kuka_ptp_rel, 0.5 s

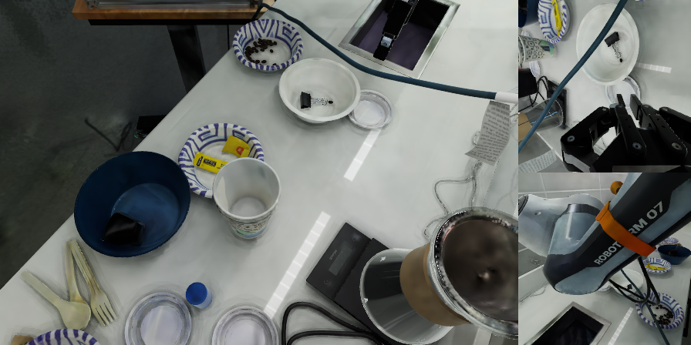R joints 54 28 1 -100 -47 121 23, 490 467 104, 53 -31 -79, -69 38 -61, 17. Camera 959 240 540, -46 1 -89, 1 100 0

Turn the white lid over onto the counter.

PTP_REL {A1 0.83, A2 3.96, A3 0.31, A4 2.63, A5 -2.57, A6 -0.84, A7 2.90}
GRIP(18.1)
